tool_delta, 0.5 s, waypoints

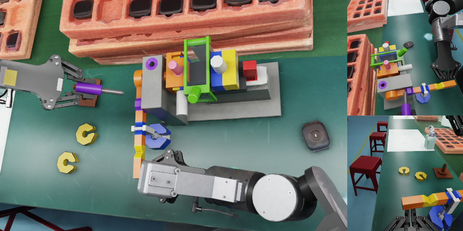R -257 575 49, -92 35 18, 19 -1 98, 1. L -327 480 183, 69 72 -3, -13 8 -99, 18. Camera 696, -33 92 24, 94 34 0

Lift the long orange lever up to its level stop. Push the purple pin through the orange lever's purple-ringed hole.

R499500501500500500501 L435523536507561485482
